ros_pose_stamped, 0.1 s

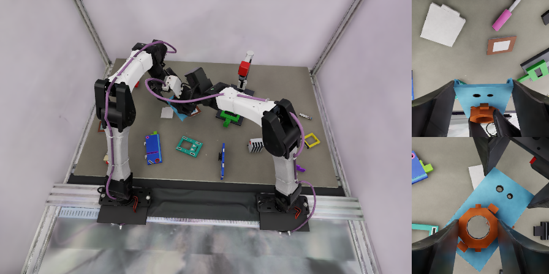R 358 114 144, 31 71 -64, 95 -24 19, 49. L 427 158 121, 14 -22 -97, 58 -77 25, 73. Camera -192 -1 869, 49 1 -87, 4 -100 2
right_pose: {position: {x: 0.3582, y: 0.1140, z: 0.1441}, orientation: {x: -0.689, y: -0.587, z: -0.382, w: 0.186}}
right_gripper: {position: 0.0488}
left_pose: {position: {x: 0.4265, y: 0.1584, z: 0.1214}, orientation: {x: 0.941, y: 0.311, z: 0.031, w: 0.125}}
left_gripper: {position: 0.0734}

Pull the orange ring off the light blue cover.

right_pose: {position: {x: 0.3567, y: 0.1195, z: 0.1598}, orientation: {x: -0.677, y: -0.595, z: -0.389, w: 0.190}}
right_gripper: {position: 0.0348}
left_pose: {position: {x: 0.4313, y: 0.1601, z: 0.1218}, orientation: {x: 0.941, y: 0.312, z: 0.041, w: 0.122}}
left_gripper: {position: 0.0592}
